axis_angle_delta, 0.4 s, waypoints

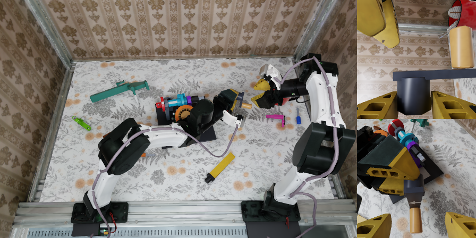R 351 -254 244, 25 78 -58, 94 -35 -6, 50. L 363 -188 212, 66 -75 -4, -9 -2 -100, 28. Camera -161 0 965, 50 2 -87, 0 -100 -2

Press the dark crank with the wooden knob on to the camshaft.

right position: 0.0 0.0 0.0; gripper: 5.0
left position: -0.1 -0.5 0.3; rotation: -0.56 -0.51 -0.65 2.6; gripper: 0.0
